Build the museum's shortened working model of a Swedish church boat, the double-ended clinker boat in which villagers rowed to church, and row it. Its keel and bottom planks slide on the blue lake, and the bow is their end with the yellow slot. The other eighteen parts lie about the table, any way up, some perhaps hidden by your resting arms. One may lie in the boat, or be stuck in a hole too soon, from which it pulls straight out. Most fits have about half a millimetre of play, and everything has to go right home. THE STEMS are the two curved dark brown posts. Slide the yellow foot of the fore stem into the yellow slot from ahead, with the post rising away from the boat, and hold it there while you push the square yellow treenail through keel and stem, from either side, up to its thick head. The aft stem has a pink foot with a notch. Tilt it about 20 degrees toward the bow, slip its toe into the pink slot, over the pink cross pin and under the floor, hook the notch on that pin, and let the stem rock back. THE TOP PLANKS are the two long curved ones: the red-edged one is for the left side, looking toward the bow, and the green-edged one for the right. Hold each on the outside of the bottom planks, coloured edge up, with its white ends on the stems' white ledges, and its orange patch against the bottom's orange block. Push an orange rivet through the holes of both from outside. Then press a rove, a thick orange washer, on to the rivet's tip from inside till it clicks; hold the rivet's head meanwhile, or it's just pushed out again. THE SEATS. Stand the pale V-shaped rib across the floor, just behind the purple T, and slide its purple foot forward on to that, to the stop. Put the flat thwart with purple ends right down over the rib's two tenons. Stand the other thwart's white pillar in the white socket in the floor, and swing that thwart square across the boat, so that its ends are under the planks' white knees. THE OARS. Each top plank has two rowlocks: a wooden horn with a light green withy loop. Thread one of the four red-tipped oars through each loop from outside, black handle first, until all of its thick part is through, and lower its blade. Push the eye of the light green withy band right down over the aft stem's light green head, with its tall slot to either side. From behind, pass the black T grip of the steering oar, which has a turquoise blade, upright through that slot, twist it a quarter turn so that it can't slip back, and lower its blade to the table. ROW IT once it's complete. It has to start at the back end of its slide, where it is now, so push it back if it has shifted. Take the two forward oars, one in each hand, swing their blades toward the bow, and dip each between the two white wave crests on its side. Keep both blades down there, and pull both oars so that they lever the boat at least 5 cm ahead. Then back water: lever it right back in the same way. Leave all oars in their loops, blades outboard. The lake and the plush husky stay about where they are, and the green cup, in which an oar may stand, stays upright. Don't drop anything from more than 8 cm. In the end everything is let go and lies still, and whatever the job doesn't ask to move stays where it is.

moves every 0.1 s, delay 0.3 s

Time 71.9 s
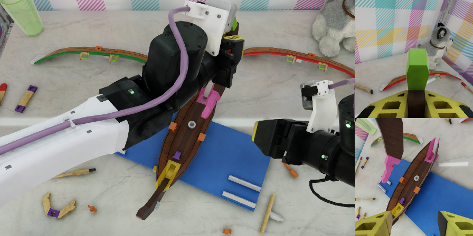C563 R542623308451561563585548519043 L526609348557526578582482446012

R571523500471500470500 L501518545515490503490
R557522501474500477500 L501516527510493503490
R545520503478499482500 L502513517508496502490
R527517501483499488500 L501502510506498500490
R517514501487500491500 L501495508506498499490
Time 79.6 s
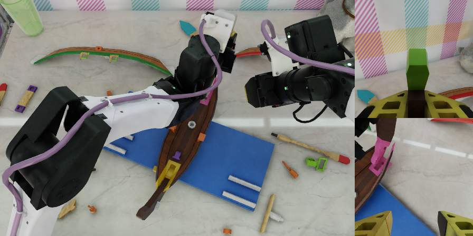C563 R545642339473584547595514529043 L528634375539515591592500460012

hold
hold
L499499500
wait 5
L499498500
L499498500
L499498500
L499498500
L499498500
L500498500
L500497500
L500497500
L500498499
L500497500
L500497500
L500497500
L500498500
L500497500
L500497499
L500498499
L500498500
L500498500
L500498500
L500498500
L500498500
L500498500
L500498500
L500498500
hold
hold
hold
hold
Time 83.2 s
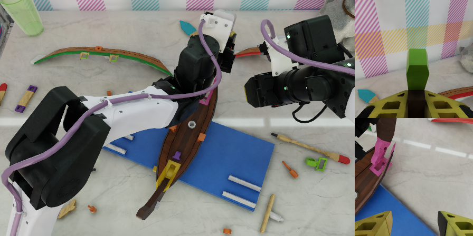C563 R545642339473584547595514529043 L527634375539515591592500461012

L500501500
L501502500501501500490
L501505499
L500507499
L500509499
L500511499
L501508500
L501507500
L502506501
L501507501
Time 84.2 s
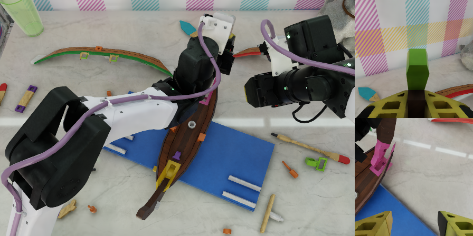C563 R545642339473584547595514529043 L527635374539516591592500461012

L501507501
L501507501
L501508501
L501510501
L501511500
